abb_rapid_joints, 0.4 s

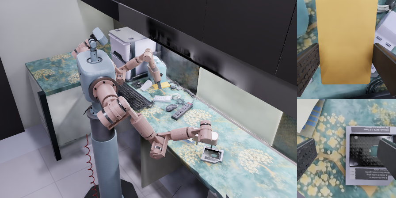R joints -61 83 128 -90 18 115 -77, 545 -409 79, 31 36 -88, 75 -66 0, 82. L joints -125 -93 118 -96 -7 114 -30, 548 317 98, 26 0 -97, 0 -100 0, 65. Camera -258 -1453 1292, 31 76 -56, 93 -38 0
T_ROB_R: MoveAbsJ [-60.6,82.5,127.6,-90.3,17.9,114.9,-77.1], vmax, fine, tool0;
T_ROB_R: g_MoveTo 81.6;
T_ROB_L: MoveAbsJ [-124.6,-93.4,117.6,-95.5,-7.1,114.4,-30.3], vmax, fine, tool0;
T_ROB_L: g_MoveTo 65.3;

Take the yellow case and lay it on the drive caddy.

T_ROB_R: g_MoveTo 82.0;
T_ROB_L: MoveAbsJ [-127.0,-95.2,124.2,-93.5,-14.0,111.5,-21.9], vmax, fine, tool0;
T_ROB_L: g_MoveTo 54.4;
